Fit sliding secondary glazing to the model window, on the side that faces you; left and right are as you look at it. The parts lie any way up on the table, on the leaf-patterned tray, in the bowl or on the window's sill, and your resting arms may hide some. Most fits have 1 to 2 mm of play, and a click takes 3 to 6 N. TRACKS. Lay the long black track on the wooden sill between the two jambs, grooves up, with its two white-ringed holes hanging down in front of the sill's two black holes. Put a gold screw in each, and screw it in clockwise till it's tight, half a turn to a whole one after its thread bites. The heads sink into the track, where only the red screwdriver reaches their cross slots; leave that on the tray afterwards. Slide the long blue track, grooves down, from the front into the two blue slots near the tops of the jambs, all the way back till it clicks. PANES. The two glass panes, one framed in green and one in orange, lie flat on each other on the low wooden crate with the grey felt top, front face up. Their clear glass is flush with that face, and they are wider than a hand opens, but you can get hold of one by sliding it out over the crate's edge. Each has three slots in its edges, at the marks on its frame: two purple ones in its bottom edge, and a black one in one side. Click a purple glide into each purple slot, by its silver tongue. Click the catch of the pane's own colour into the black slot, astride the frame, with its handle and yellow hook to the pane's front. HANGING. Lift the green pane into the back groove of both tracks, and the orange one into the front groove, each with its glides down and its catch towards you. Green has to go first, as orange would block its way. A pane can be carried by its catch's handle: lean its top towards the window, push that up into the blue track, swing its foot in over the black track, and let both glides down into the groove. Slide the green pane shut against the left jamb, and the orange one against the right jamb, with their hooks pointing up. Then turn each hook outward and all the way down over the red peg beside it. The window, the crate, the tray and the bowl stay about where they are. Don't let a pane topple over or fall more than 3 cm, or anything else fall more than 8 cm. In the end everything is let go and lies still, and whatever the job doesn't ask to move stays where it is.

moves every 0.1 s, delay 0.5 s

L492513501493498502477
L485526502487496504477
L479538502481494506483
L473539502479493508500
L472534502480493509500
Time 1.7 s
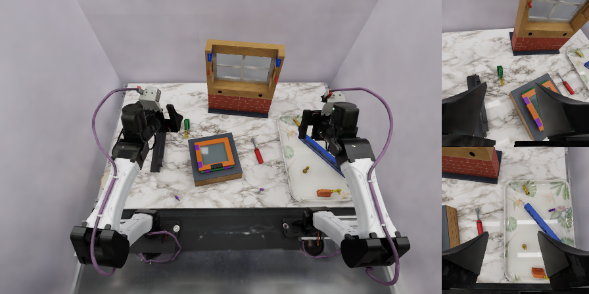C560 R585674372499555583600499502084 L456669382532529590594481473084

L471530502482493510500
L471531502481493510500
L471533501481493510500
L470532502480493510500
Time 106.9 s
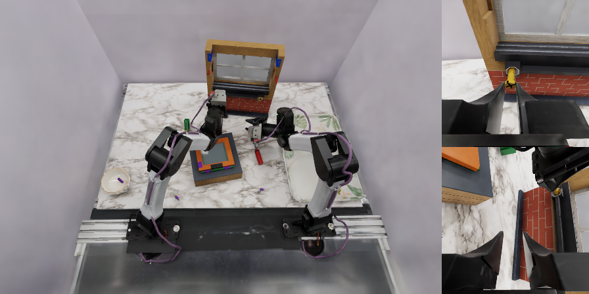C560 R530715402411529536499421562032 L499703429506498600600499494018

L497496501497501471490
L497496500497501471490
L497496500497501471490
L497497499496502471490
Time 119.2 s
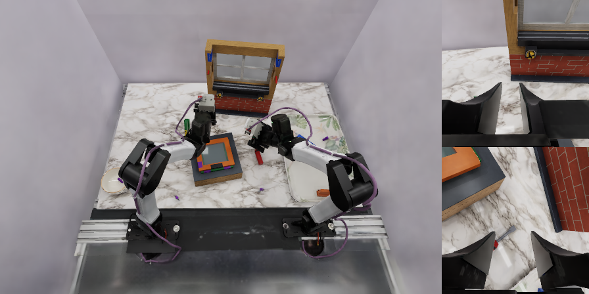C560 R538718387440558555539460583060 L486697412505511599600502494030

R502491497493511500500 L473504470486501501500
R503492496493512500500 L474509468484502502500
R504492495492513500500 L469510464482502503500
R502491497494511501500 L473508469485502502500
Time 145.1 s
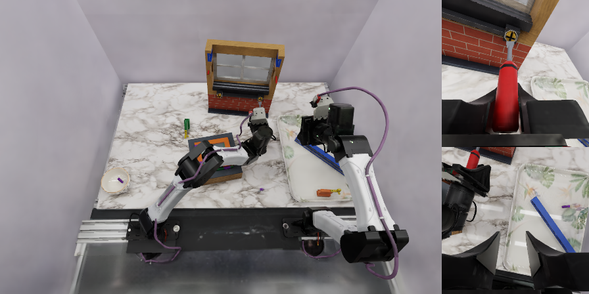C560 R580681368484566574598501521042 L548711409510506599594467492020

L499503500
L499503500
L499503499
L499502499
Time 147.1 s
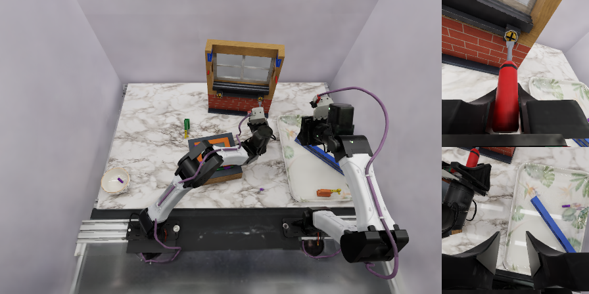C560 R580681368484566573598501521042 L548711410511507599593464493020

L504494507
L504492507
L504490507
L504490507
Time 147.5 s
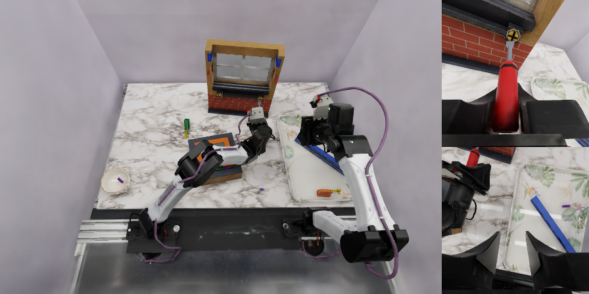C560 R580681368484566573598501521042 L547712410510508599593465493019

L505490507
L505491507
L504491507
L504491507
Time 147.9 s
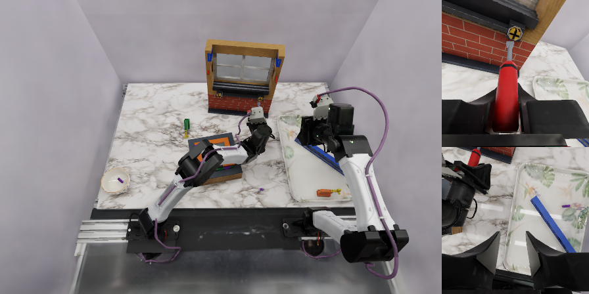C560 R580681368484566573598501521042 L547714411510509599594466493019

L504491507
L504491507
L504491507
L504491507
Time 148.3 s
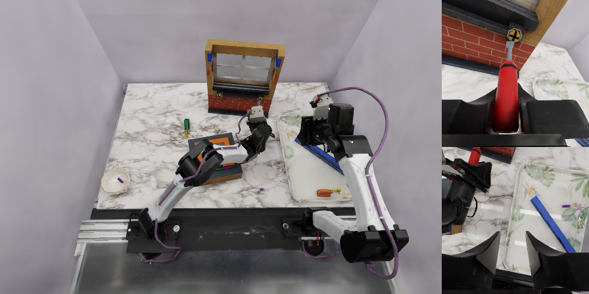C560 R580681368484566573598501521042 L547714412510509599594466493019

L504490508
L504490508
L504490507
L500500500500500500490
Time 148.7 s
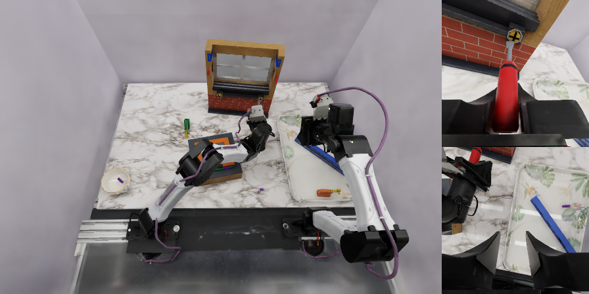C560 R580681368484566573598501521042 L548714414510509599594466493019

hold
hold
hold
L501500497
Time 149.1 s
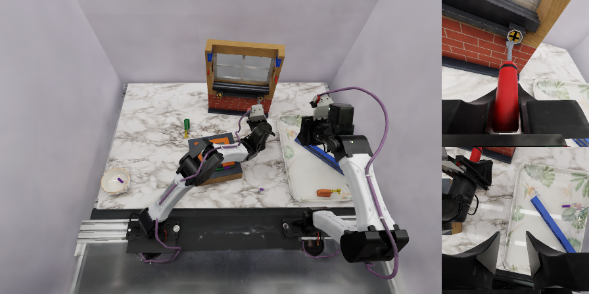C560 R580681368484566573598501521042 L548714414510509599594466494019

L501500495
L502500494
L502497494
L503494495
L504493496
L504492496
L505491496
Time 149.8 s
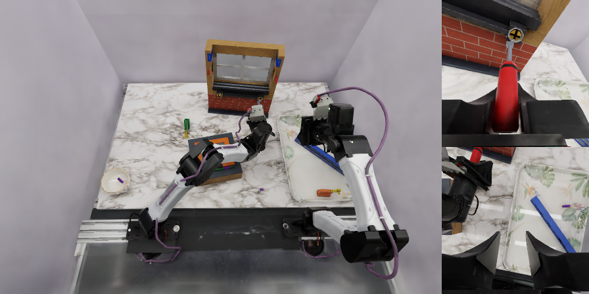C560 R580681368484566573598501521042 L547715414510510599594467494019

L505491496
L504491497
L502491499
L502491499
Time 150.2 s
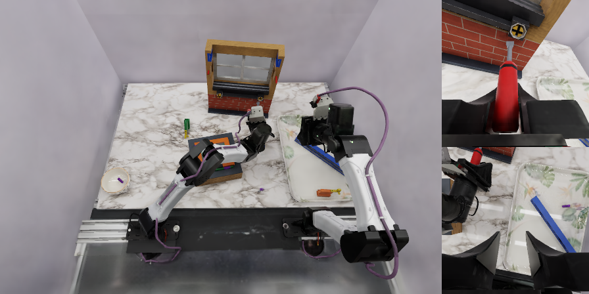C560 R580681368484566573598501521042 L547716414510510599594467494019

L502492499
L501492499
L501492499
L500493500
L499494500
L499494501
L499494501
L499495501
L499495501
L499496501
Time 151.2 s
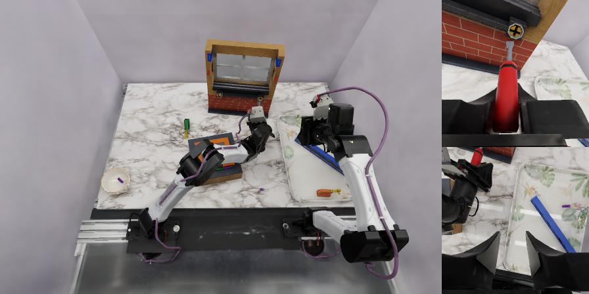C560 R580681368484566573598501521042 L548716413511510599594467493019

L499498501
hold
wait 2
L500500500
L501498500
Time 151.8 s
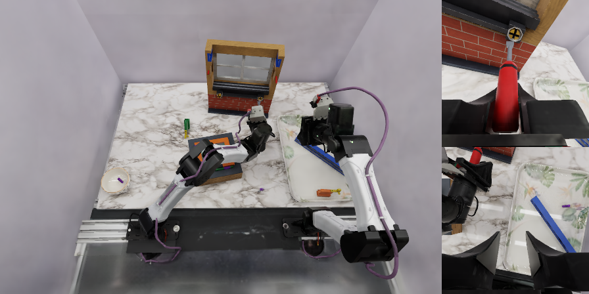C560 R580681368484566573598501521042 L548714413510509599594466493019

L502497500
L502496500
L502495500
L503493500
L503492500
L504490501
L504488501
L505487501
L504489500
L504491500
L504492500
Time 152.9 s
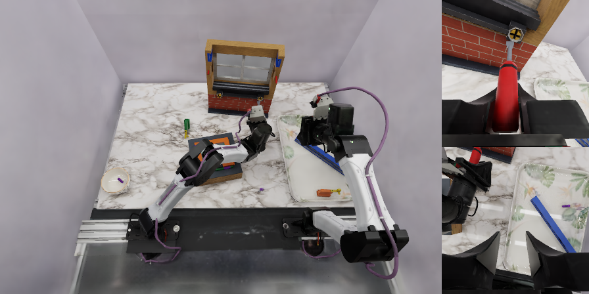C560 R580681368484566573598501521042 L547714413510509599594467494019

L504493500
L504493500
L504494500
L502497499
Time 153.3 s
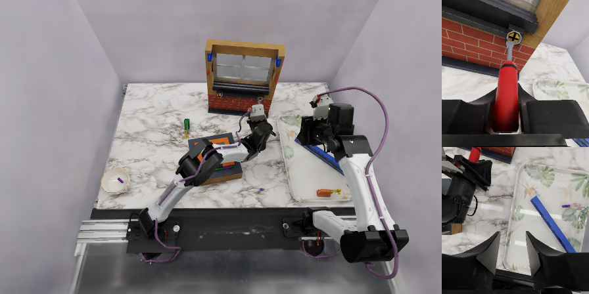C560 R580681368484566573598501521042 L548713413510509599594466494019

hold
hold
hold
hold
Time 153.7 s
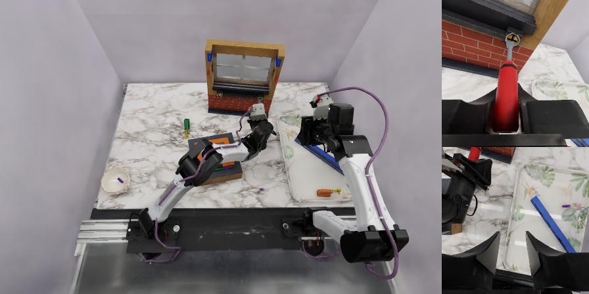C560 R580681368484566573598501521042 L548711414510509599594466494019

L500501500
L501502500
L501502500
L501502500
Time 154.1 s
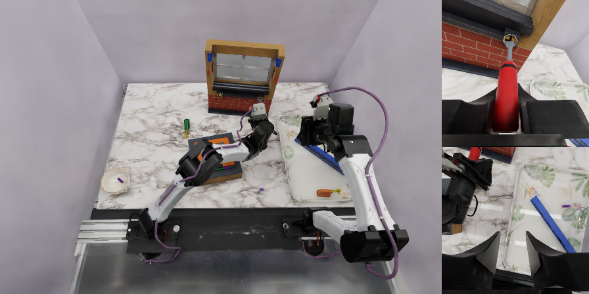C560 R580681368484566573598501521042 L549711413510509599594466494019

L501502500
L501502500
L501502500
L501502500
L501502500
L500502501
L500503500
L500503500
L500503501
L500503500
L500503500
L500503500
L500503500
L500503500
L500503500
L500503500
L500503500
L500503500
L500503500
L500503500
L500503500
L500503500
L500503500
L500503500
L500503500
L500502500
L500502500
L499502502
L498502504
L498502504
L499502504
L501501503
L501500504
L501499504
L501498505
L501498505
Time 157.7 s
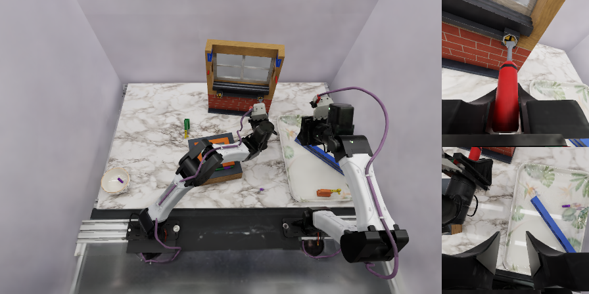C560 R580681368484566573598501521042 L549711413510509599594466494019

L501499505
L500500505
L499500506
L499500506
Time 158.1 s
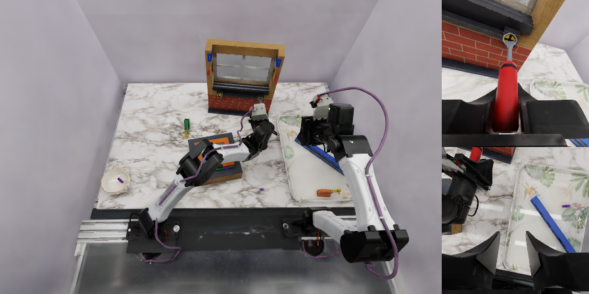C560 R580681368484566573598501521042 L549711414510509599594466494019

L499500506
L499501507
L498502507
L498501507
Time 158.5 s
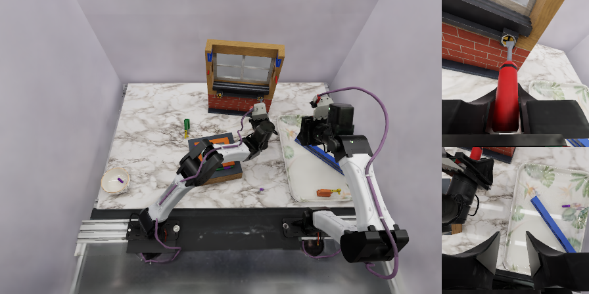C560 R580681368484566573598501521042 L550711414510509599594466493019

L498500508
L497500508
L500500500500500500490
hold
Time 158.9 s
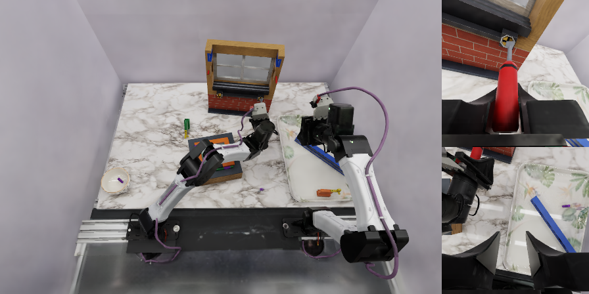C560 R580681368484566573598501521042 L550711414510508599593465493019

hold
hold
L501500498
L502500495
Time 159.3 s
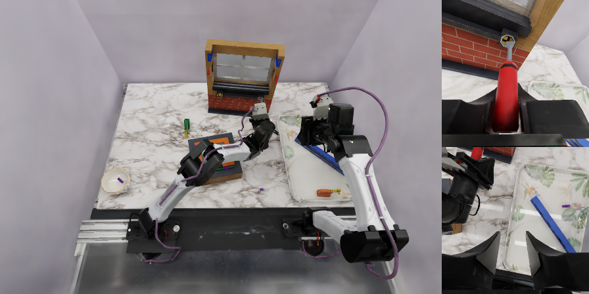C560 R580681368484566573598501521042 L550711414510508599594465494019

L502500495
L500500497
L499500498
L499500498
L499500498
L499500498
L499500498
L500499498
L500497499
L500496500
L499496500
L499496501
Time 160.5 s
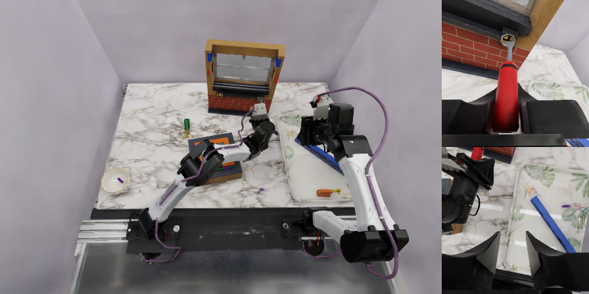C560 R580681368484566573598501521042 L550711414510508599594465494019

L499496500
L499496500
L499496500
L499497500
L499497500
L499497500
L500497500
L500496500
L500496501
L500496501
L500497501
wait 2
L501498501499500492490
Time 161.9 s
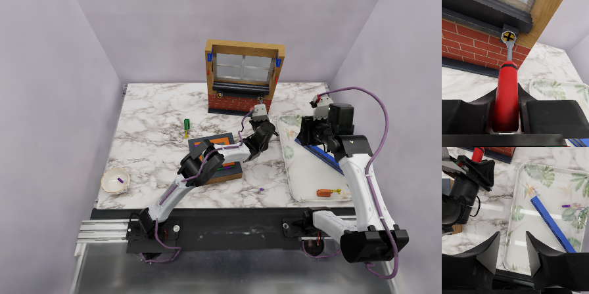C560 R580681368484566573598501521042 L550712413510509599594466494019

L503497502498499484490
L504496501498498477490
L506496501497498474490
L506496500497499472490
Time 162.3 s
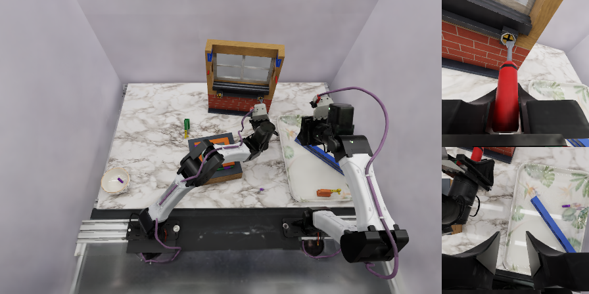C560 R580681368484566573598501521042 L550711413510508599594465494019

L506496500497498471490
L505495500497498470490
L505495501497498470490
L504495501497498470490
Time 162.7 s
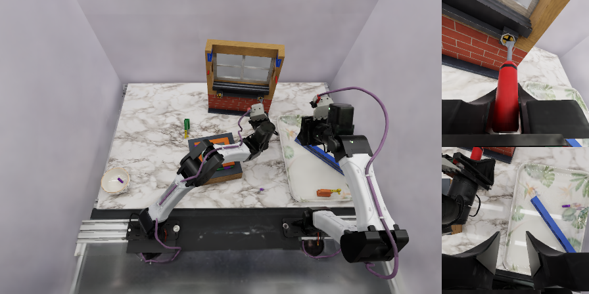C560 R580681368484566573598501521042 L551710413510508599588453495019

L503494501497498470490
L502494501497498470490
L501494501497498470490
L500493501497498470490
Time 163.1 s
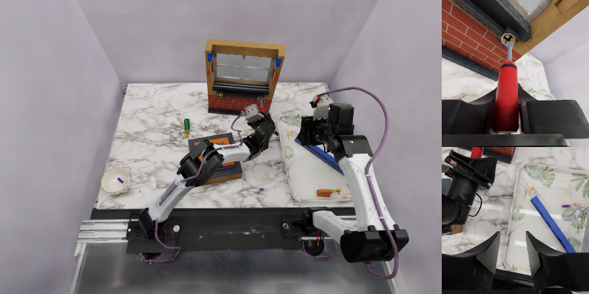C560 R580681368484566573598501521042 L553709413510508599573431498019

L500493502497498469490
L499492502497498469490
L499492503497498469490
L498492503497498470490
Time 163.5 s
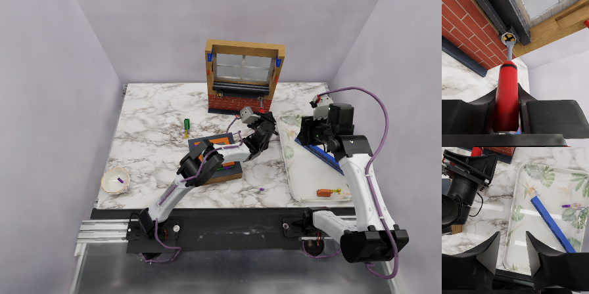C560 R580681368484566573598501521042 L554707413510508599551414502019

L497493503497498470490
L496493503497498470490
L495493503497498470490
L494493504497498470490
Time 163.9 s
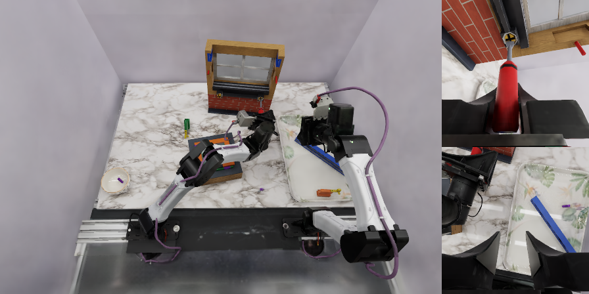C560 R580681368484566573598501521042 L555705413510509599525403506019

L493493504497498469490
L494495504498499477490
L495497504499499485490
L496499504500500493490
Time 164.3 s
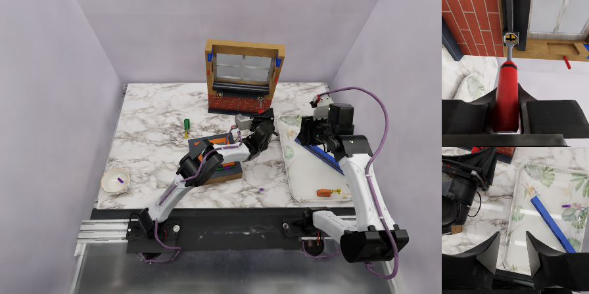C560 R580681368484566573598501521042 L555702413510509599497400509019

L496500504500500496490
L497501504
L497501504
L497502504
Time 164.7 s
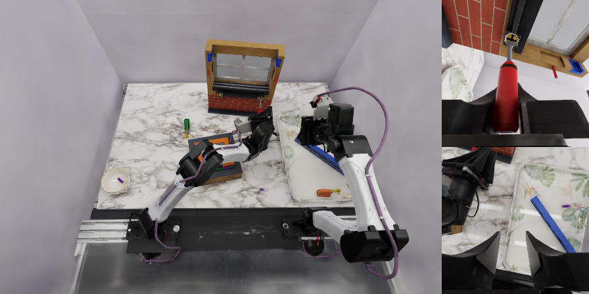C560 R580681368484566573598501521042 L554700413510509599472405512019

L499502502
L500503500
L502502499
L502502498
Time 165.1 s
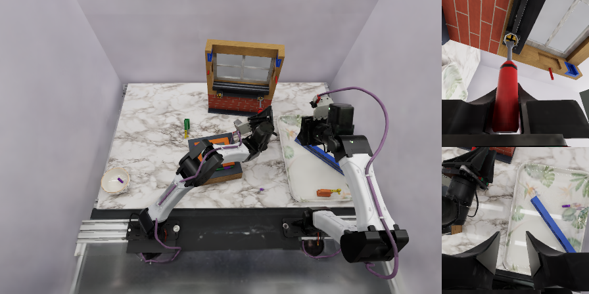C560 R580681368484566573598501521042 L554700413510509599467406511019

L502501499
L501501499
hold
hold
